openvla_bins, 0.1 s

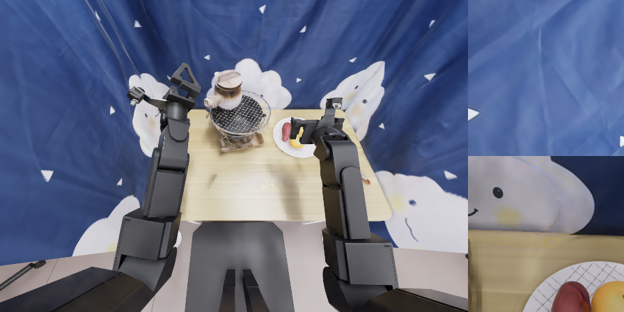R 245 -119 493, -3 -65 76, 100 -4 1, 99. L -153 -213 414, -1 -97 24, 61 -20 -77, 99. Base. Camera 638, 0 -48 -88

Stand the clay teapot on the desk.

128 128 128 128 128 128 253 127 126 130 129 144 112 252 128 128 128
